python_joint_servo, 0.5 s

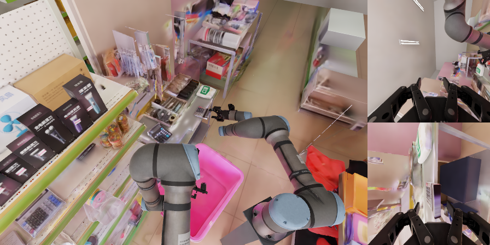R joints -109 -186 -51 20 140 60, 818 -506 33, 74 55 -39, -31 -23 -92, 77. L joints -117 -153 -122 122 74 82, 377 -125 427, 64 -64 42, 30 -30 -91, 66. Camera 16 107 1186, 56 -26 -79, -42 -91 0
right.servo_j([-1.901, -3.244, -0.883, 0.345, 2.438, 1.046])
right.gripper.move(0.077)
left.servo_j([-2.044, -2.678, -2.133, 2.122, 1.291, 1.431])
left.gripper.move(0.066)

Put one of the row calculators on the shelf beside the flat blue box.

right.servo_j([-1.874, -3.279, -0.803, 0.317, 2.418, 1.069])
left.servo_j([-2.046, -2.678, -2.134, 2.123, 1.292, 1.431])
left.gripper.move(0.065)
